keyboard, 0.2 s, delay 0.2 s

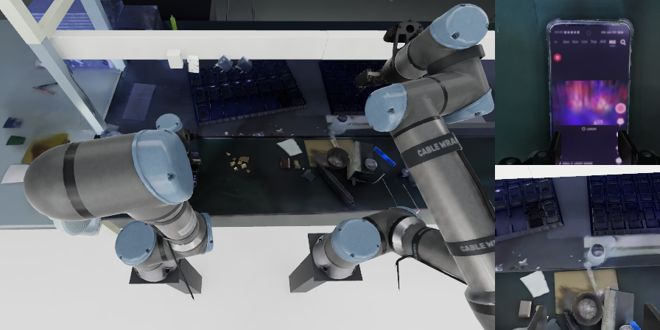R 376 522 585, 2 88 48, 100 -1 -1, 88. L -235 925 528, 0 100 1, 100 0 4, 56. Camera 920, 1 85 52, 100 -1 0

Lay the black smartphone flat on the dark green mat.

L> f9 w10 z32
